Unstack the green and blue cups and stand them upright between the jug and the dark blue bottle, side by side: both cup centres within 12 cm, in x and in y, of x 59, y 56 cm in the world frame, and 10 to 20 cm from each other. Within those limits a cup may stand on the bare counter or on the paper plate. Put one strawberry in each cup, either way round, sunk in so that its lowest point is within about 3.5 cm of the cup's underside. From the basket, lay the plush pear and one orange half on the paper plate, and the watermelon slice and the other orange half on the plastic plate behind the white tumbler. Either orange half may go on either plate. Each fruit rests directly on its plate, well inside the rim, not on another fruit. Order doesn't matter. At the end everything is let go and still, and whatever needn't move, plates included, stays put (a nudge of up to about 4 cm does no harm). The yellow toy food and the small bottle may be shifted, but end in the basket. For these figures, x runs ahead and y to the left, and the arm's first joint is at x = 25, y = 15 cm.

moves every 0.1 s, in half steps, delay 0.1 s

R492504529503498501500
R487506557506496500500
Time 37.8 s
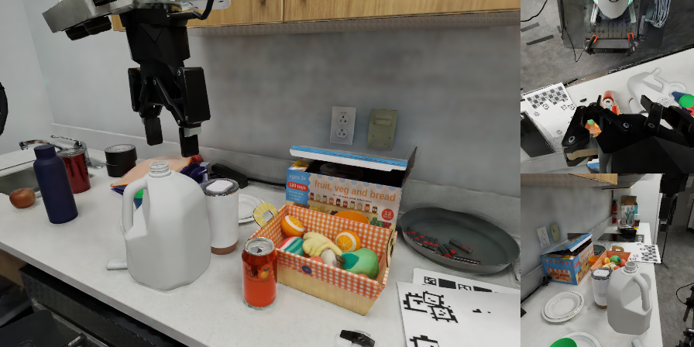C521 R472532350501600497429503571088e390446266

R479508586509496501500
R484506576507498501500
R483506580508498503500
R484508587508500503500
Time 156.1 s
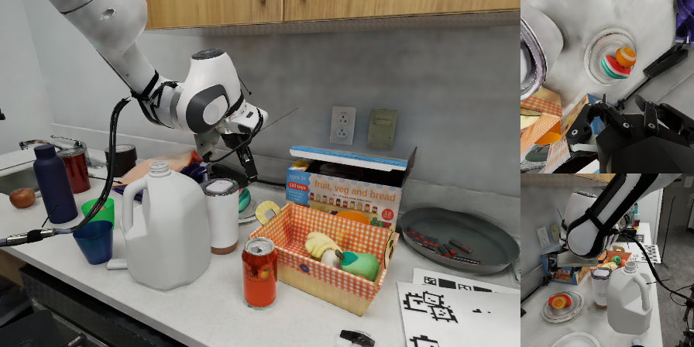C521 R497579449523589539471468590071e429466339

R552458433506502489508
R537464444505502491500
R527464435503502492500
R518462428502502495500
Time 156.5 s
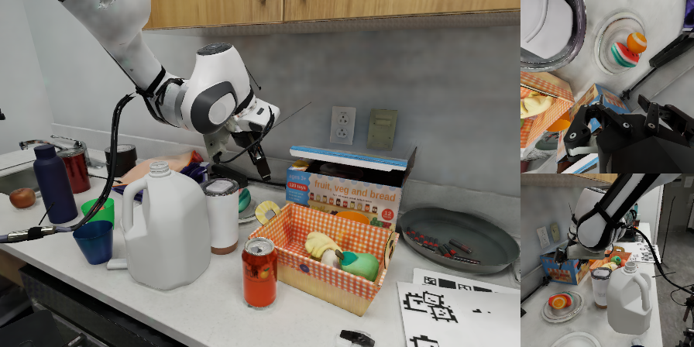C521 R505574442527587541472467590079e430463334

R517460415
R513466427501502497500
R516464422
R515464420501504497500
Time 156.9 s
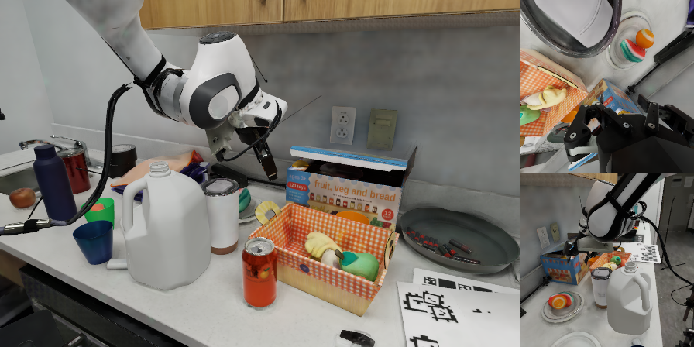C521 R508570433528587540473467590079e430458328

R515464411
R512470428
R516474422501504497500
R523480419501506497500
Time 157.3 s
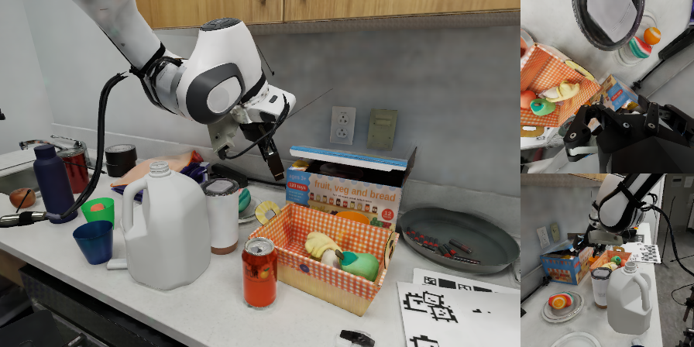C521 R511565422528587540475467591079e430454321

R530482410500506500500
R524486427
R530494427493506499500
R532504426485506500500
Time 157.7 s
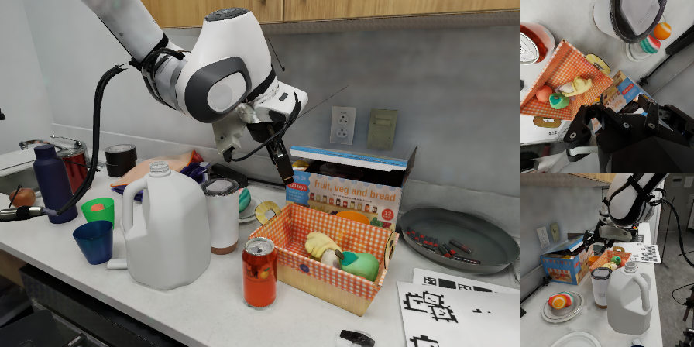C521 R516563411529588538477468592079e430451315

R531508433481506501500
R540518434477508501500
R546526438472508501500
R553530444470508500500
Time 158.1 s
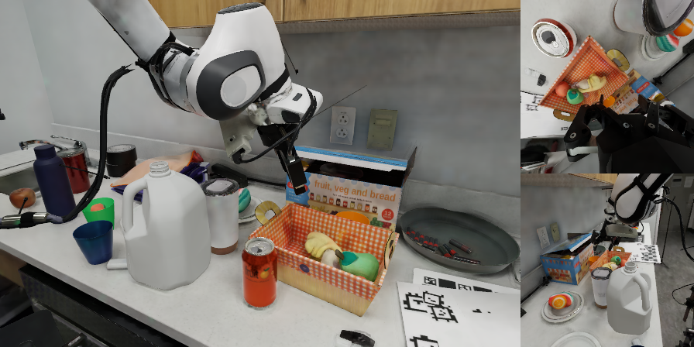C521 R521566400529591528479477595079e430450313

R564538450467510498500
R573548457467510498500
R579556461464510497500
R565544480474508495500
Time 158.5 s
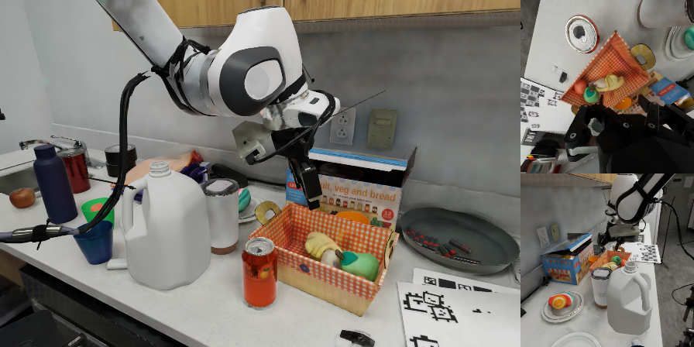C521 R527571389527596513482492598079e432452315

R568546481474508495500
R567544479472508494500
R569544474472508494500
R561534481478506494500
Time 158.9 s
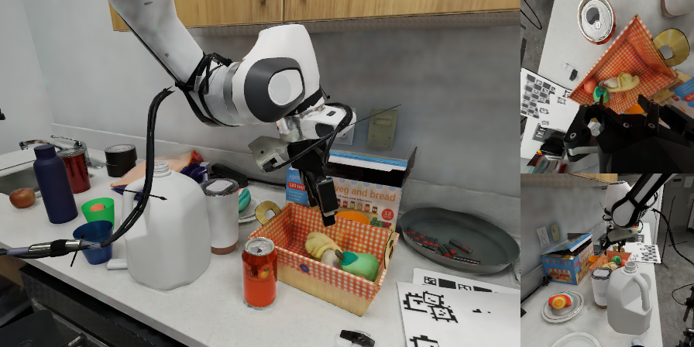C521 R534577384525597500484504599079e436456321

R557530485480506493500
R551526488482504494500
R547520489482504494500
R546518492484504493500
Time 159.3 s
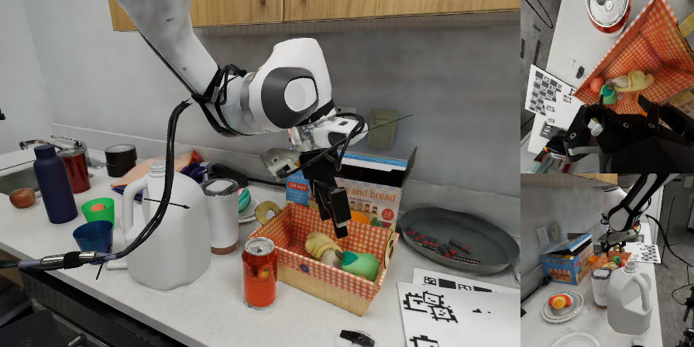C521 R539583379524596490486513598079e439461327

R543514493486504493500
R540514497488504492500
R537512496488504492500
R537512496488504492500
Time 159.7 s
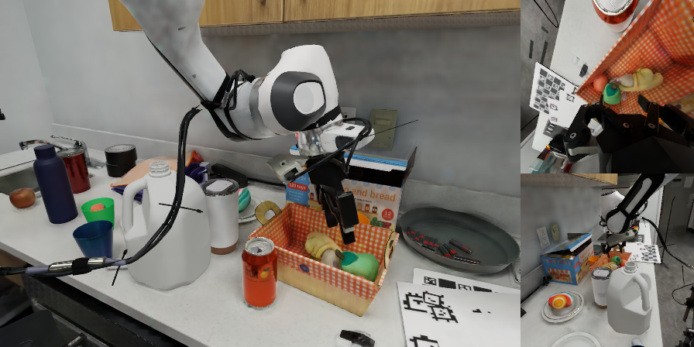C521 R541584378524596486486518597079e441463329

R537512496491504493500
R534508499492504492500
R529506501494502492500
R526502505494502492500
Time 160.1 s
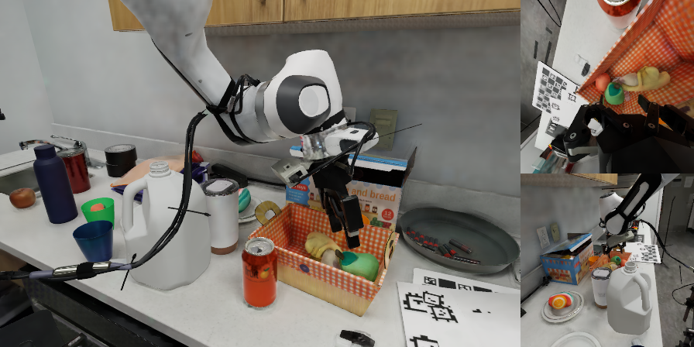C521 R543586376524596483487520597079e442465330

R522500506495502493500
R522498506495502493500
R522500506497502493500
R518500506497502493500
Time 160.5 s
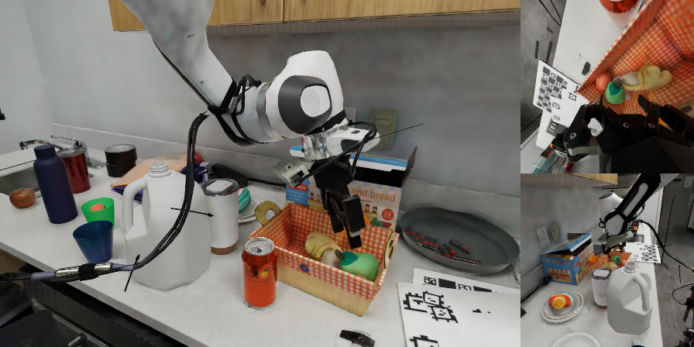C521 R544586376525595482487521597079e442465331

R512502504
R506502504
hold
hold
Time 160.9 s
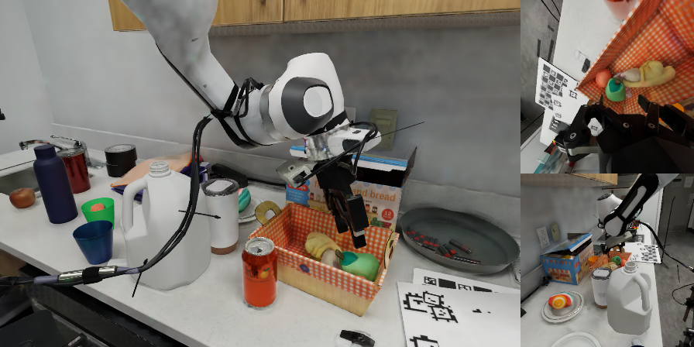C521 R546586377527594481489523597079e443467332

hold
hold
hold
hold
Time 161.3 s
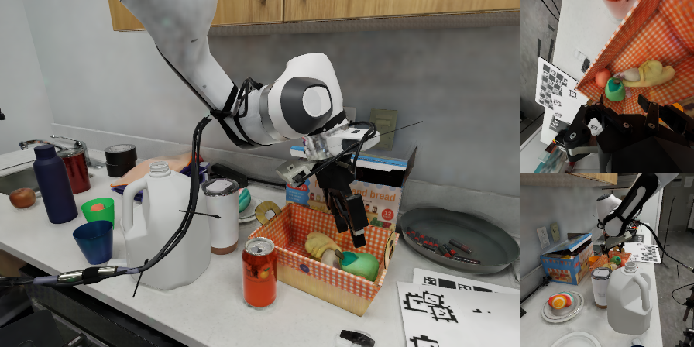C521 R546586377527594480489523597079e442467333

R504516494498506496500
R510532492495514493500
R514548488494518490500
R519558488493520488500
R522560491494516490500
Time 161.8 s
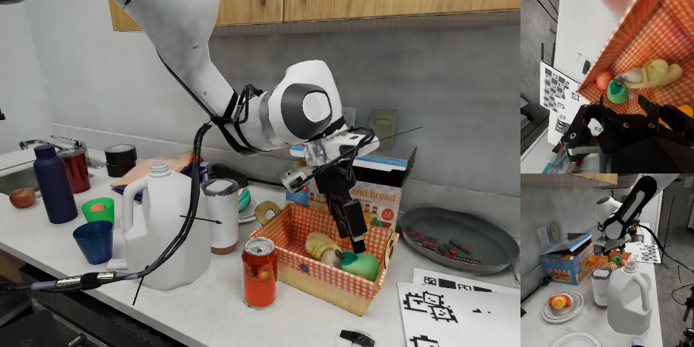C521 R547590375528593477496525597079e443469334

R525556492494510492500
R527550493498504494500
R527548491
R522532495
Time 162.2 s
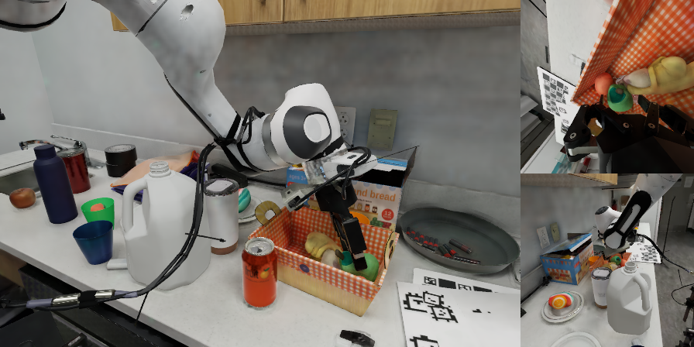C521 R549598373530591473502528596079e444474339

R516520498
R512510502
R508504503
R506504504
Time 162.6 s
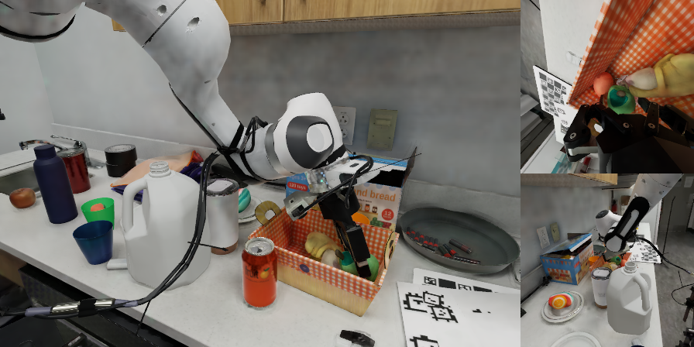C521 R551600372531591472502529596079e445477340

R505504502
R503504503
R502502504
R498504505503500501460
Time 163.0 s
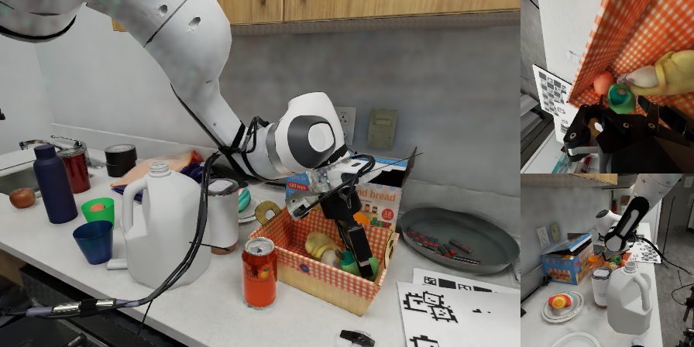C521 R552600372531591472503528596079e445477340

R496502506501500502460
R495502504501500502460
R494504502501500502460
R493504499501502502460
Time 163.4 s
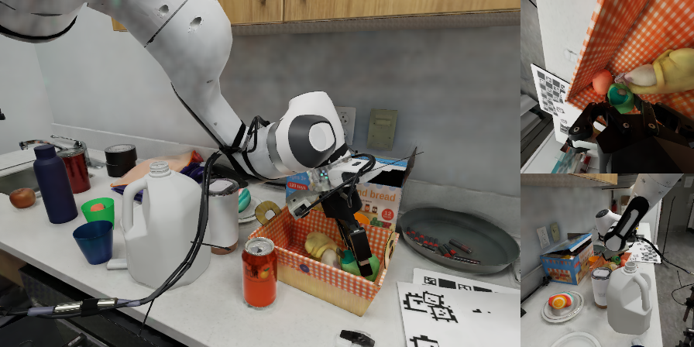C521 R552600373532591473502528596054e446477340

R493506494499502503460
R494506496499502503460
R494506496499502503460
R494506496
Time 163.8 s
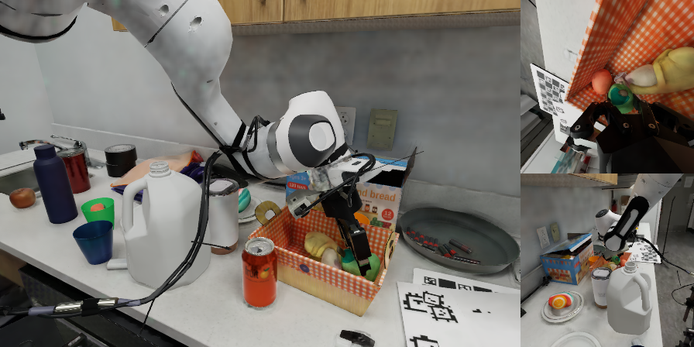C521 R552600374532591473503527596050e446477340

R494506496
R494506496
R494506496
R494494496
R495484498
R495474498
R497464497
R497438499
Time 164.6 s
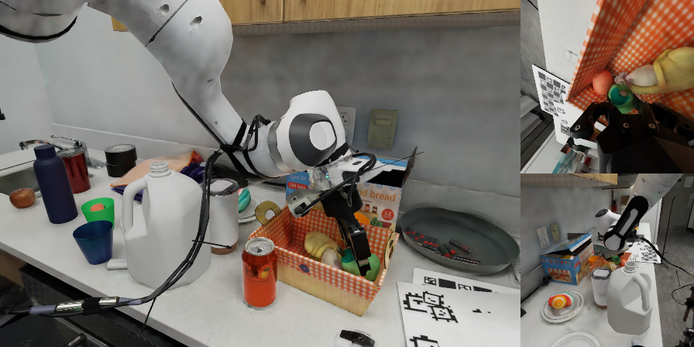C521 R552600373531591472503528596050e446476340

R499410503
R502386504
R502370504
R503394501501494497490
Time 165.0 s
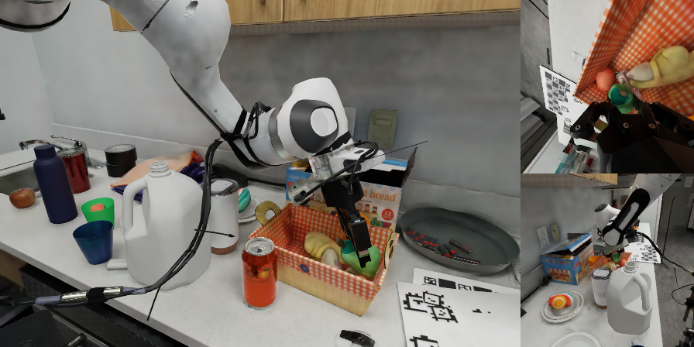C521 R551591373529592472505527596050e445473337

R502424499498494496490
R501452497497492497490
R500470494497492497490
R502474495496492495490
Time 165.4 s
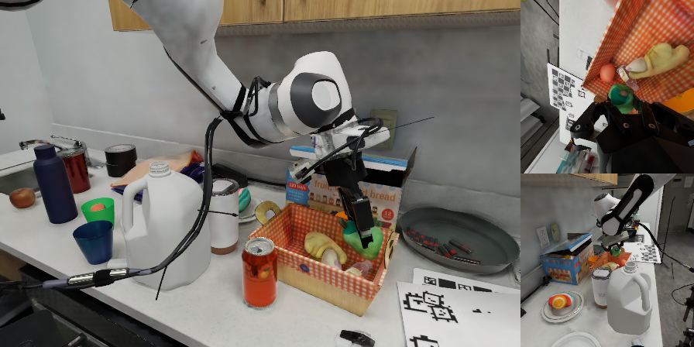C521 R551584374528592474505526596050e443469335

R502474495496494495490
R500476496498494496490
R497480497
R496488495
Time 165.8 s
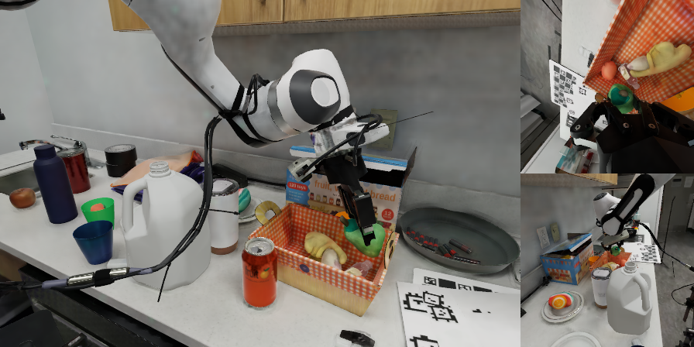C521 R552582374531591473503528596050e442469335

R497494497
hold
hold
R503504503
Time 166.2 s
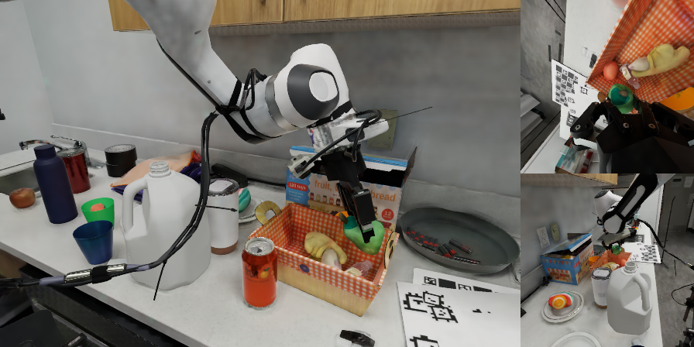C521 R551581373530591473502528596050e442467333

R504504505
R504502505
R503502503
R503502503
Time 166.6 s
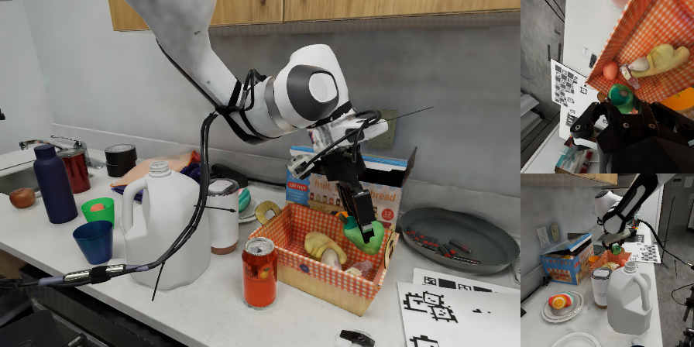C521 R551581373531591473502527596049e441467333

R503502501
R503502501
hold
R489494511514502497490
R473486520530502494490
R453476528543502493490
R430464531550504497490
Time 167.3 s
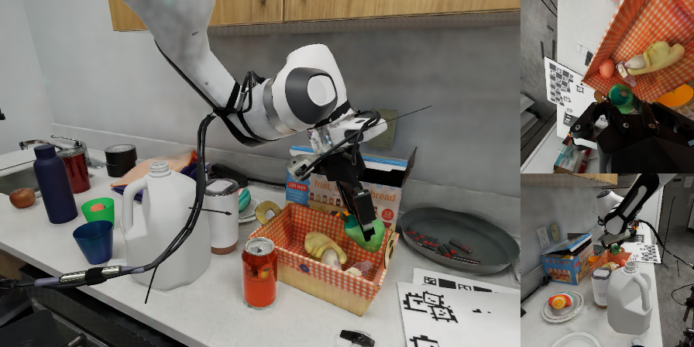C521 R552581375535592480501521598049e441465332

R399440544546504503490
R378422555542504509490
R362410565539504510490
R360404569539504512490
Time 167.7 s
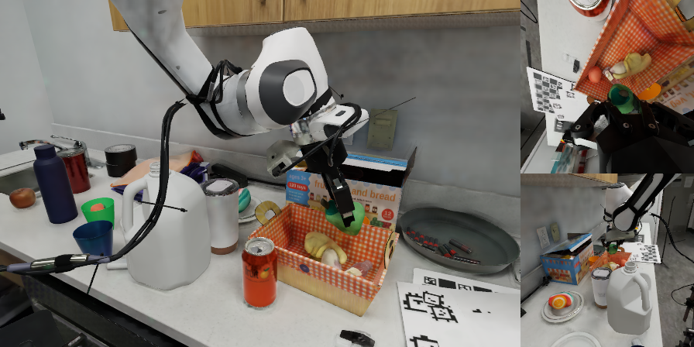C521 R542574383536593499500501600049e435457323

R361404566538504513490
R365406562538506513490
R381418553532506510490
R395432545528506510490
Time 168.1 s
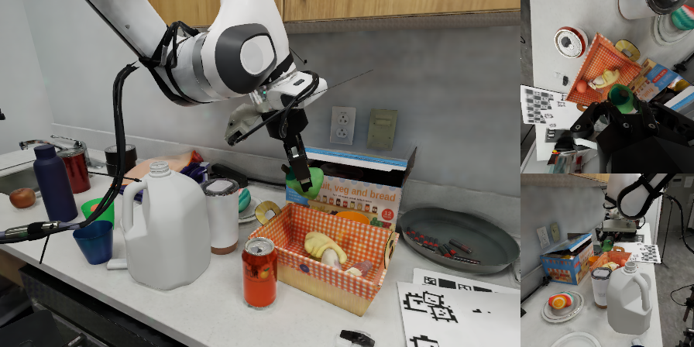C521 R523560395533593515500484599049e428449311

R406442541525506509490
R433460526518506508490
R433468527518506508490
R429472532520506507490
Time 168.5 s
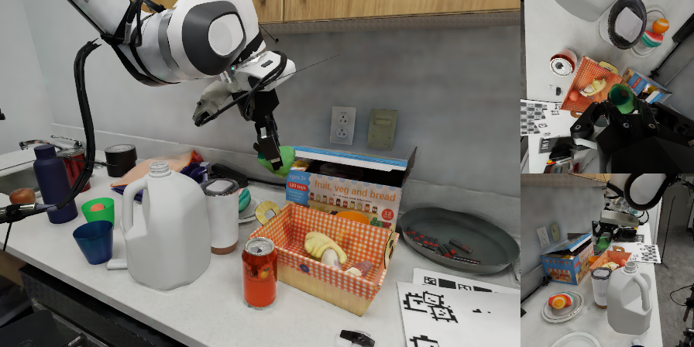C521 R511552401531592525500474596049e423445303

R419472540522506506490
R433476532518504506490
R430482531512506504490
R429486532509508501490
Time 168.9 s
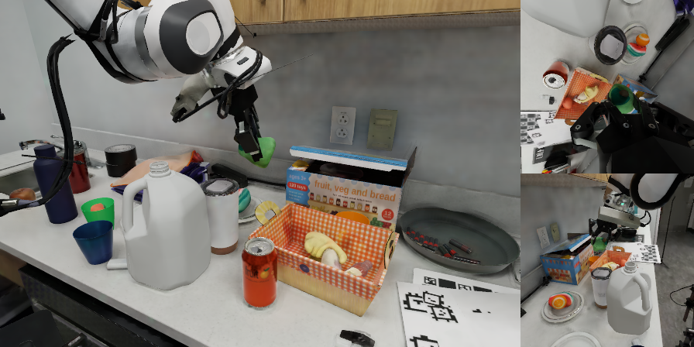C521 R501549407529590533500466594049e421444299

R420488537506510498490
R438492528506510498490
R438498528506510498490
R438504528506510498490
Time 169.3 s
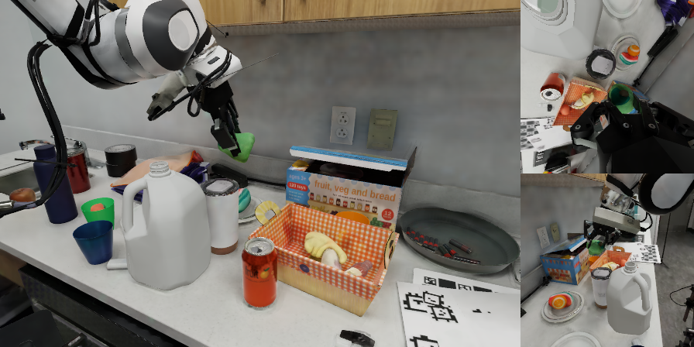C521 R489548413531589534501464593049e419444298

R429510533505512496490
R443508525504510498490
R440510529504510498490
R442514532505510496490
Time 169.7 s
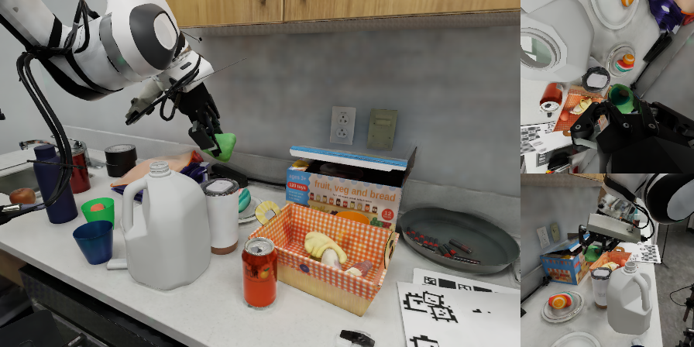C521 R479550418534587535502462593049e418444299

R434520538505512496490
R448520532503510497490
R447526535503510497490
R448528537503512497490
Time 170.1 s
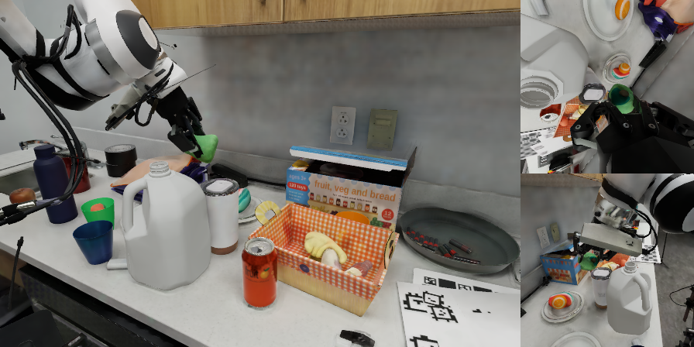C521 R468552422537586536503460592049e417444301

R441532541502514495490
R457524537502512495490
R458530539497514497490
R460536538492518497490
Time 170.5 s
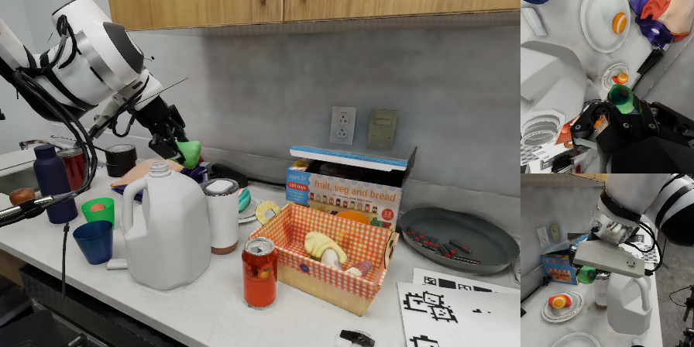C521 R457557426539585537504459591049e416445305

R468532537492518497490
R465538536482522503490
R467542535473526507490
R464550534464532513490
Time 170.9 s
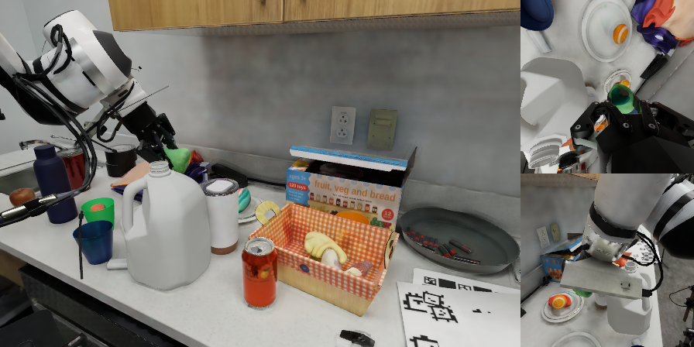C521 R450563428540587529510464593049e414447311

R456558535459530517490
R456564535460528519490
R461566531462526518490
R465566530464524517490
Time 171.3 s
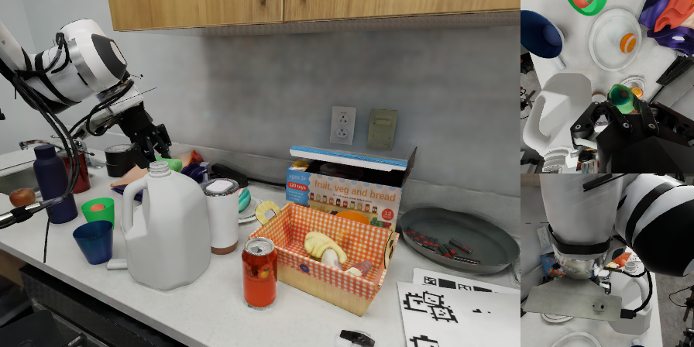C521 R443570430537593508524482595049e413451321

R466562527466524516490
R465558525466522516490
R464556523467522516490
R464552523468520517490
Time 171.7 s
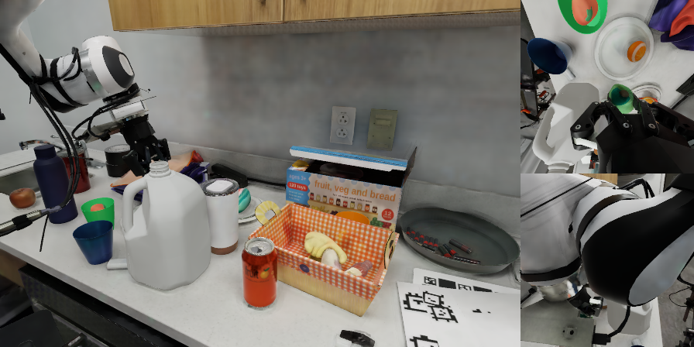C521 R437579432530595487536501593049e414460334

R463552522470520517490
R465550521470520517490
R465548521470518517490
R469550519474518515490
